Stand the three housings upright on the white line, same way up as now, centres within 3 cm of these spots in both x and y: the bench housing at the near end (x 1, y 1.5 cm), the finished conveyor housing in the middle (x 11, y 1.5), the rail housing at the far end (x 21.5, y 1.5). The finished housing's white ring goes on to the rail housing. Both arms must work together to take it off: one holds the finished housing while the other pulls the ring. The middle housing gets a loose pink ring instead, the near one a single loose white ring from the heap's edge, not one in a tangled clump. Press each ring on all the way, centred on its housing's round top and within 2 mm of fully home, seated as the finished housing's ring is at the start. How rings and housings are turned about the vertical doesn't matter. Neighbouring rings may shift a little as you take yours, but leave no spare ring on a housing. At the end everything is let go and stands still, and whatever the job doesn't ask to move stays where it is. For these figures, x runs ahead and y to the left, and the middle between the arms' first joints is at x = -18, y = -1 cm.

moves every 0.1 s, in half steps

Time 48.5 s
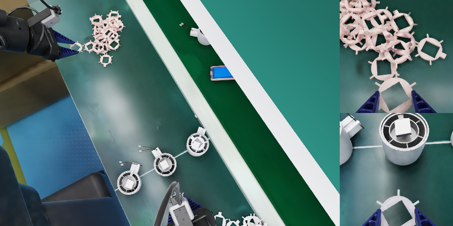C572 R503674245471573561590500543035e527565164 L424674360561574530544501410035e348569314

R492494501 L504494500
R494496502 L506494502
R496496502 L508494503
R498496502 L506496502
R498496502 L504498500
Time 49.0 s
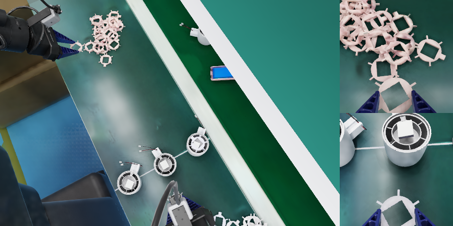C572 R502673245470573561590500544035e527565164 L425673360561573530544500410035e348569314

hold
hold
hold
hold
R484494505 L517498479500510500490e503494508
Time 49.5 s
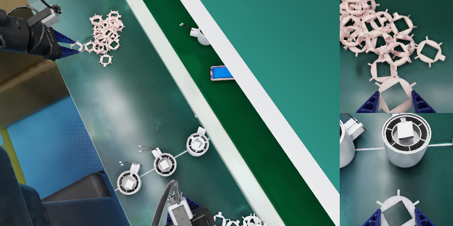C572 R501673245470573561590500544035e527565164 L426673360562573530543500410035e349569314

R467488508 L533496458500518500490e505496508
R459484511502496502490 L542496445498522500490
R473490510500500498490 L522500463498512500490
R477490511 L524498464500514500490
R482492507 L514502473500510502490
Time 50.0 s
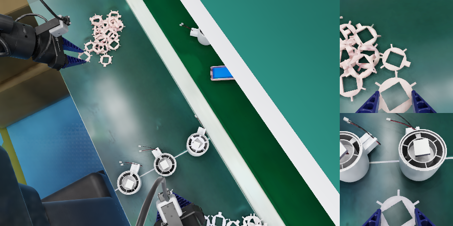C572 R495670247468572561589502545035e527566164 L433672350565573521531500405035e350569316

R467490510e476562438 L526498464500514500490
R457490511498502494490e472576432 L533498452500518502490
R457486515500504496490e475568448 L544496441500522500490
R457480521 L544496441500524500490
R453486517 L542496441500524500490
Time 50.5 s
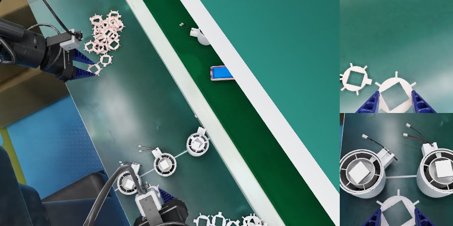C572 R485667250470574561590500545035e523577156 L443671338568573509514500401035e351571318

R451488515 L544496441500524500490
R451492513 L544496441500522500490
R451492513 L544496441500522500490
R453494513500498502490 L542496441500524500490
R455494513 L542496441500524500490
